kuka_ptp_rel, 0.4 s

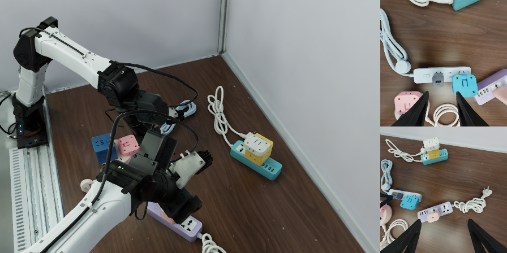R joints 42 92 81 -43 12 23, 339 -146 194, 57 21 -80, 27 -96 -6, 81. L joints -48 118 102 -59 -14 -51, 336 84 110, 34 -3 -94, 7 -100 6, 50. Camera 185 -572 896, 24 64 -73, 94 -35 0

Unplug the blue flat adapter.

R: PTP_REL {A1 8.26, A2 6.42, A3 2.81, A4 0.01, A5 6.49, A6 9.34}
R: GRIP(82.1)
L: PTP_REL {A1 6.88, A2 -0.29, A3 0.92, A4 -0.44, A5 15.07, A6 11.05}
L: GRIP(38.4)
